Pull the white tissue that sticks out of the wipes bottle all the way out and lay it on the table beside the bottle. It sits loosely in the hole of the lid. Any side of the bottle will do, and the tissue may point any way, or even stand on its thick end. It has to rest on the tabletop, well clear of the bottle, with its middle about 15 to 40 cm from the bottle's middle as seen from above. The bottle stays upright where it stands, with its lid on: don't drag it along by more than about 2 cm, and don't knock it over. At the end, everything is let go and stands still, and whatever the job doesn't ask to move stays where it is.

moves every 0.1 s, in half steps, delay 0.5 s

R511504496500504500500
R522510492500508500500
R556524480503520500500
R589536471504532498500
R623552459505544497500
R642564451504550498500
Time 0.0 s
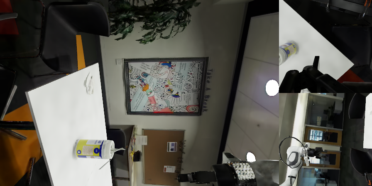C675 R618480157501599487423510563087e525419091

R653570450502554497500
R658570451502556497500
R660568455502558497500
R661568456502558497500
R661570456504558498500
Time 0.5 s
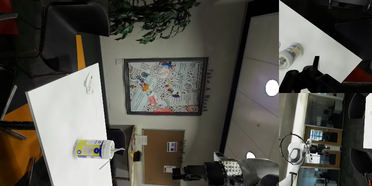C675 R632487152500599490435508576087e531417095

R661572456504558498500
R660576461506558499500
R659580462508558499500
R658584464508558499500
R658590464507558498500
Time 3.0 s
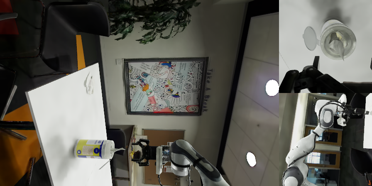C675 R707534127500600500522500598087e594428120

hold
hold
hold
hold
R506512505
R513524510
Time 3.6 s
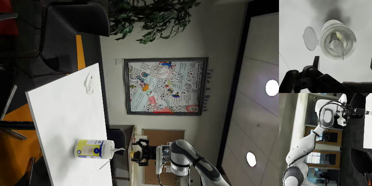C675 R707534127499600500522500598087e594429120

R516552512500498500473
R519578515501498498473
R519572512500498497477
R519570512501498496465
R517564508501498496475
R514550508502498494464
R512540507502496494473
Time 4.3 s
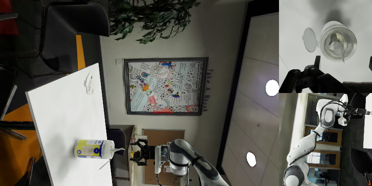C675 R707538128497600500522501597075e596430121

R511526506502496494460
R509516507502496494470
R508506506502496494479
R508502506502496494488
R508492506502496494493
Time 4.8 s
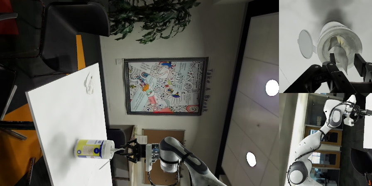C675 R708550128497600499523502597030e601434122

R508484506502496494493
R503460505502496497494
R502436504
R498402503
R493378499
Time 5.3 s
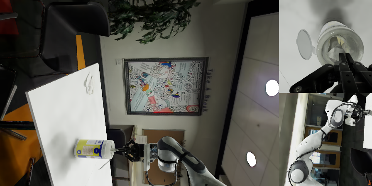C675 R709551129497600499523502597006e601435123

R490360497
R491354493
R490362490
R491374488
R493406487494498501494
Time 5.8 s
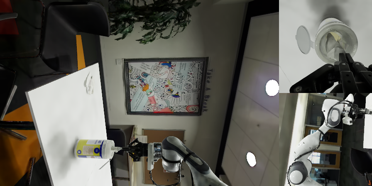C675 R710541130499600501523499597006e599432122

R493432487494500501494
R493464487493500502494
R494486488493500502494
R494496488493500502494
R494500488493500502494
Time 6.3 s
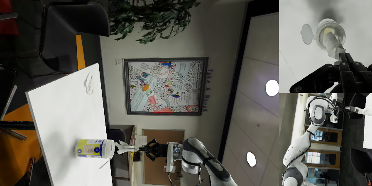C675 R710516131500600503521497598006e593427119

R494500488494500501494
R496500489494500501494
R496498492
R497498495
R497498498
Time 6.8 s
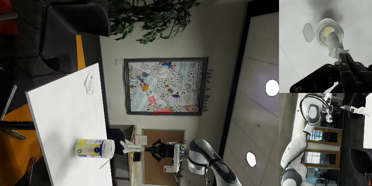C675 R710511131500600503521497598006e592427119

hold
hold
hold
hold
hold
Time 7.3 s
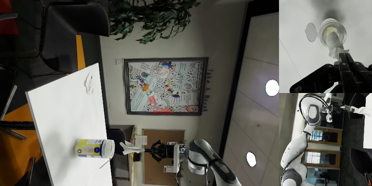C675 R710512129499600500521500598006e592426119

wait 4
R491500511500498500494
R483498522500494500494
R458496551500486500494
R435494576500478500494
R411502603500468500494
R399510619501462498494
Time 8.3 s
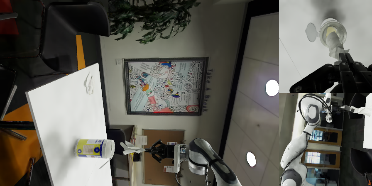C675 R709511130499600500521500598006e591426119

R399542619501458498494
R406572610501456496494
R426612582502454494494
R444642558504454495494
R464660533504454495494
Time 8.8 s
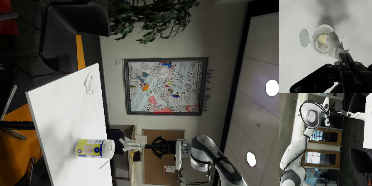C675 R699510144497600499509501600006e586424121

R479668517504454495494
R491672511504454495494
R497674510504454495494
R498664522504458498494
R497654530504462498494
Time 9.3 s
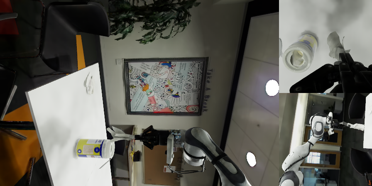C675 R685528161497600498484501599006e581422124

R493630548507474498494
R489612560507484498494
R480590574507490498494
R475574584507494498494
R470564593508498496494
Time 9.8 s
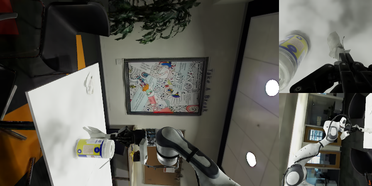C675 R681559162498600496460503592006e589427129

R466558598507502495494
R468562597505502497494
R467566594505502497494
R473576586505502497494
R478588580505504497494
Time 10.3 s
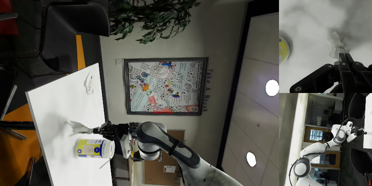C675 R675575174498600497453502588006e595434136

R485602567504504498494
R491616554
R501598541
R507570536506502499494
R513538528507502498494
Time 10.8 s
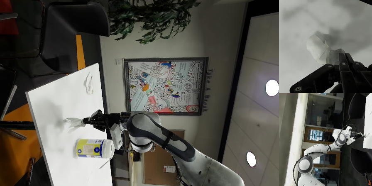C675 R667582190499600498452502588006e596439144

R516520522507502498494
R515510520507504498494
R512508517507504498494
R510510516507504498494
R509510515506504499494
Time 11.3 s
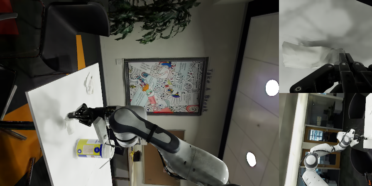C675 R663597195498600497452502588006e599446150

R506510512
R505508509
R503506505
R504502501
hold
